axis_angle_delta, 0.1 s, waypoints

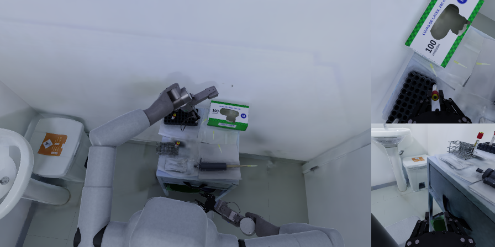R 195 -97 -43, 41 85 -34, 90 -43 0, 30. L 567 -44 111, 17 -34 -93, -87 -50 2, 15. Camera 55 -23 1147, 41 3 -91, 11 -99 2

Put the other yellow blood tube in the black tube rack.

right position: 0.0 0.0 0.0; rotation: -0.94 0.21 0.26 0.7; gripper: 3.0
left position: 0.4 0.4 -1.1; rotation: -0.53 0.72 0.44 1.0; gripper: 0.0
